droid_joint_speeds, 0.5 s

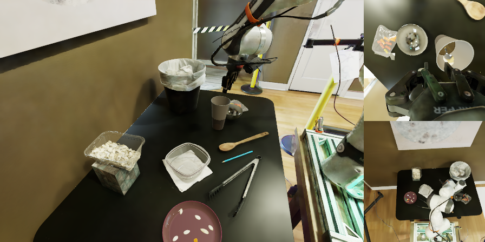R joints 27 18 -57 -134 33 150 -38, 477 -279 215, 16 -5 -99, 29 96 0, 42. Camera 364 560 628, 33 -73 -60, -92 -39 -3

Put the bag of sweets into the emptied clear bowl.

[-0.73, 0.55, 0.28, 0.49, 0.24, -0.29, 0.18, 0.52]
